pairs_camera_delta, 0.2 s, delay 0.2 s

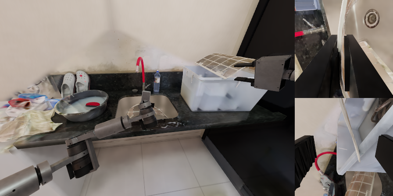R 504 -143 551, -36 -29 89, 39 82 42, 71. L -15 42 673, -2 5 100, -13 99 -5, 4. Base. Camera 477, 1 -87 -50

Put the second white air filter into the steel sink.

R: position x=+0 y=+0 z=+0 rotation rx=+0.0 ry=+0.0 rz=-0.1 grip=+1 | L: position x=-1 y=+0 z=+2 rotation rx=-0.4 ry=-0.1 rz=-0.4 grip=-4 | base forward=+0 left=+0 turn_left=+0.0
